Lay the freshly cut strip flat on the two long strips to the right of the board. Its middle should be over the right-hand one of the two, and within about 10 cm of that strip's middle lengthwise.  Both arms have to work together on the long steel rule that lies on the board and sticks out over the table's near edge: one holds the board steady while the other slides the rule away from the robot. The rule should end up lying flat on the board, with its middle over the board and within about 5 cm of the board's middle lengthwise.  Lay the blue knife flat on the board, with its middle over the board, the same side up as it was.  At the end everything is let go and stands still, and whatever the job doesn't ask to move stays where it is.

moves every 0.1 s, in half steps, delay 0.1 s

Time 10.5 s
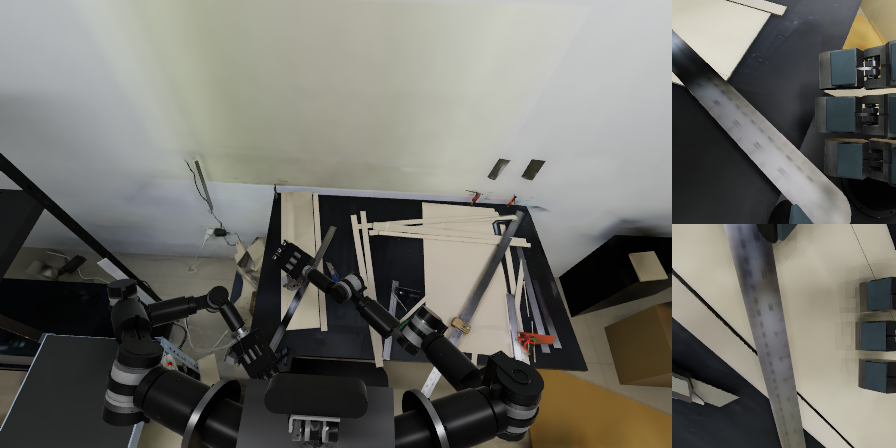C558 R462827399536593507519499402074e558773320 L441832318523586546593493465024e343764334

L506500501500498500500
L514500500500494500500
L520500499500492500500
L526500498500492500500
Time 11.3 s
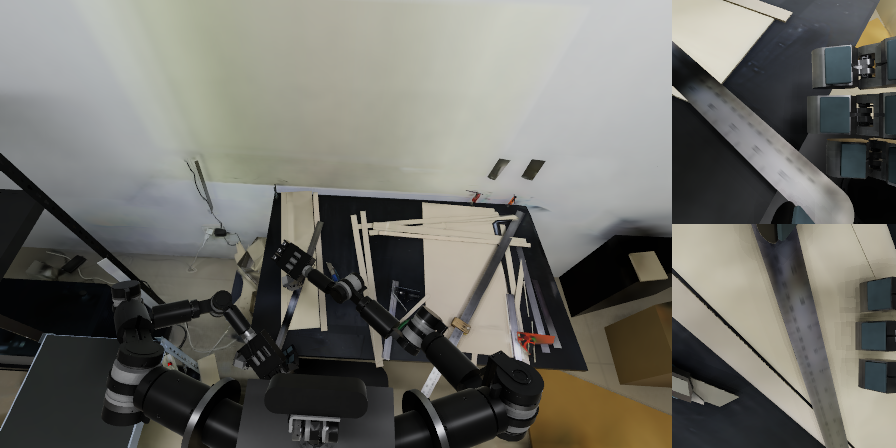C558 R462827399537593507519499402074e558773320 L449832317518586548596494474020e345766334

L526500500500490500500
L528500500500490500500
L528500498500492500500
L528500498500492500500
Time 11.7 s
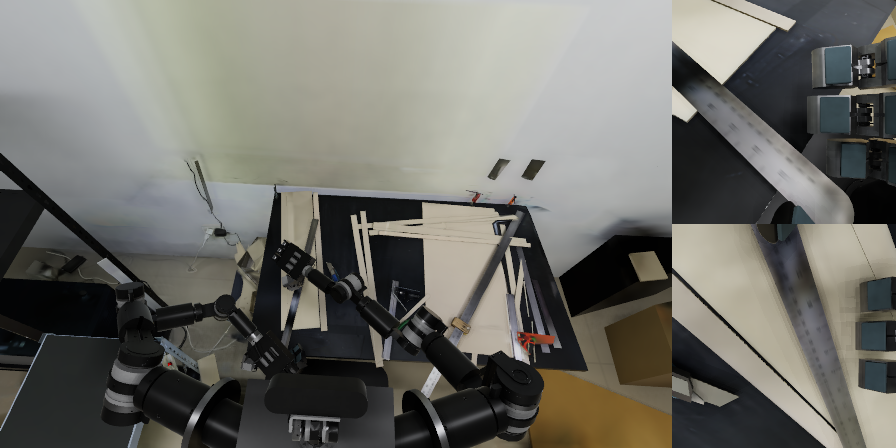C558 R462827399537593507519499402074e558773320 L455832317514586549598494482020e347768333

L528500500500490500500
L528500500500490500500
L528500500500490500500
L528500500502490500500
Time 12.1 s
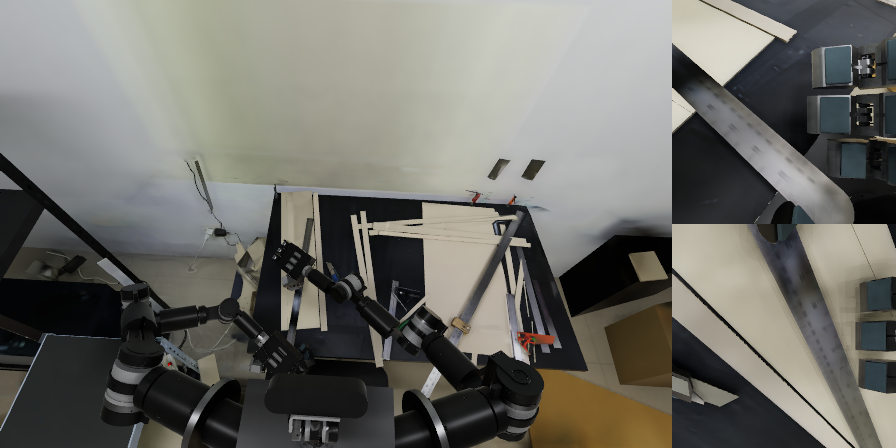C558 R462827399537593507519499402074e558773320 L461832318510586550599495489020e349770333

L516500500
L516500500500494498500
L524500499500492500500
L526500498500492500500
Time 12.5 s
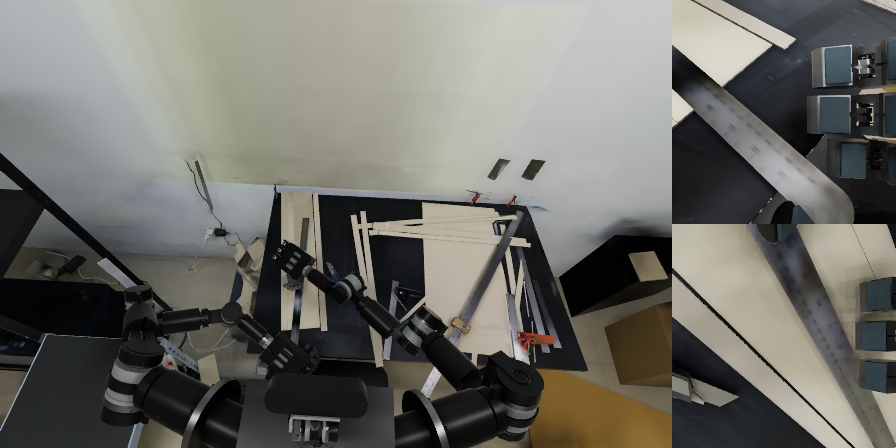C558 R462827399537593507519499402074e558773320 L465832318507586551600494495020e351772332

L524498501500492500500
L522498499500492500500
L520500499500492500500
L516500500500494500500
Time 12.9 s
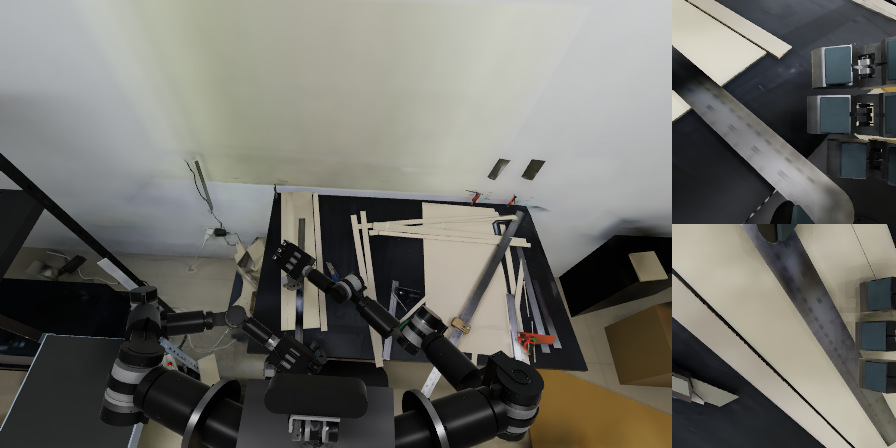C558 R462827399537593507519499402074e558773320 L470832318504586551600494501020e354773332

L514498500502496500500
L514498500500496500500
L512500500500496500500
L512500498500496500500
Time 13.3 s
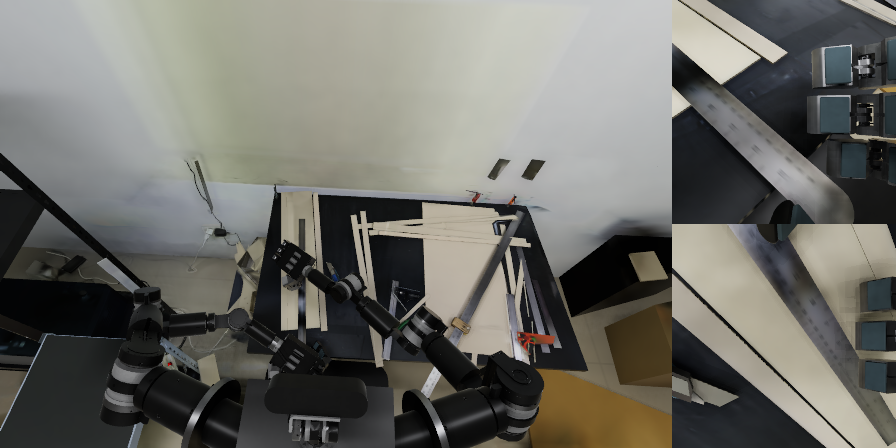C558 R462827399537593507519499402074e558773320 L473832317503586551600494504020e356774332

L512498498500496500500
L510498501
L508500501500498500500
L506500499500496500500
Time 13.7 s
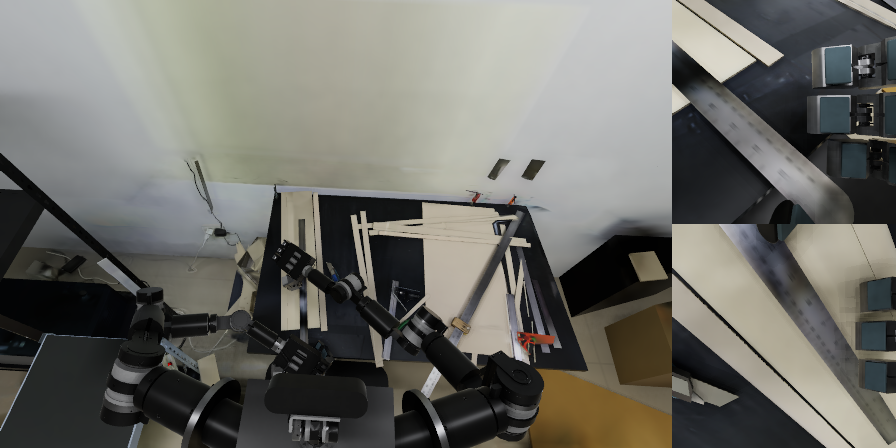C558 R462827399537593507519499402074e558773320 L476832317501586551600494507020e357775332

L506500499
L506500501
L506500499500498500500
L506500499
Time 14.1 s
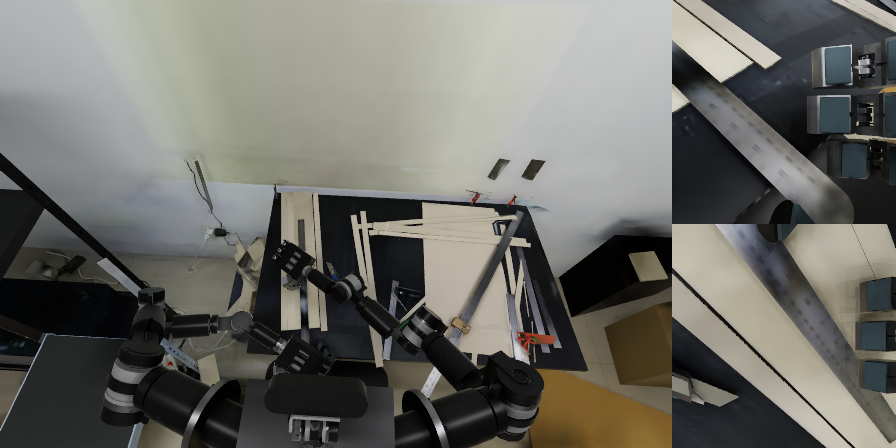C558 R462827399537593507519499402074e558773320 L477832317501586551599494508020e358776332

L504500499
L504500499500498500500
L506498499
L506498499
